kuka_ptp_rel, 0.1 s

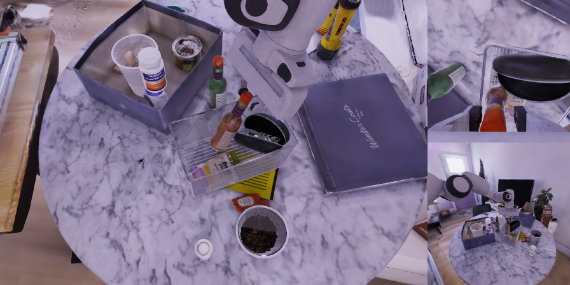R joints 9 60 -20 -62 5 100 13, 697 -74 162, -34 -18 -92, 43 -90 2, 37. Camera 593 -433 670, 3 45 -89, 100 -7 0

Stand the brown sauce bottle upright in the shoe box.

PTP_REL {A1 -0.01, A2 0.02, A3 0.02, A4 0.08, A5 -0.07, A6 -0.12, A7 -0.01}
GRIP(29.0)
